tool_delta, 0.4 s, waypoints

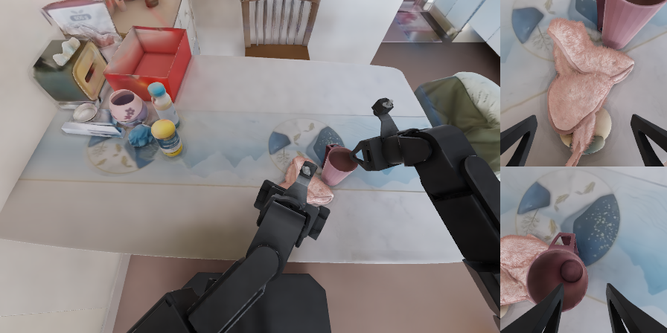R 275 449 298, -22 86 46, 94 7 33, 44. L 106 491 190, 30 79 54, 88 -1 -48, 99. Base. Camera 573, 1 86 50, 100 -1 0

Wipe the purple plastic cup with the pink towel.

R499507518499499500501 L476498527497499504500 B500500500
